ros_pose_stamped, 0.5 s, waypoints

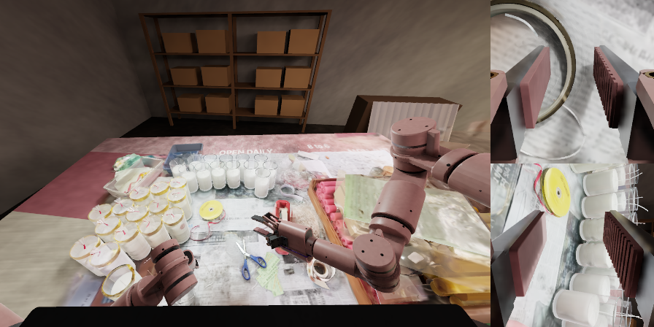R 384 -39 203, 62 65 -44, 45 16 88, 37. L 304 214 26, 23 13 -96, 50 -87 0, 28. Base. Camera 53 2 703, 80 0 -60, -1 -100 0
right_pose: {position: {x: 0.3835, y: -0.0389, z: 0.2034}, orientation: {x: 0.399, y: 0.749, z: 0.510, w: 0.141}}
right_gripper: {position: 0.0368}
left_pose: {position: {x: 0.3036, y: 0.2141, z: 0.0262}, orientation: {x: -0.957, y: -0.257, z: -0.128, w: 0.033}}
left_gripper: {position: 0.0284}
base: {forward: 0.0000, left: 0.0000, turn_left: 0.000}

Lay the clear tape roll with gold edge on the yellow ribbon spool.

right_pose: {position: {x: 0.3835, y: -0.0390, z: 0.2033}, orientation: {x: 0.398, y: 0.749, z: 0.510, w: 0.141}}
right_gripper: {position: 0.0382}
left_pose: {position: {x: 0.3016, y: 0.2161, z: 0.0162}, orientation: {x: -0.957, y: -0.257, z: -0.128, w: 0.034}}
left_gripper: {position: 0.0246}
base: {forward: -0.0003, left: 0.0001, turn_left: 0.000}
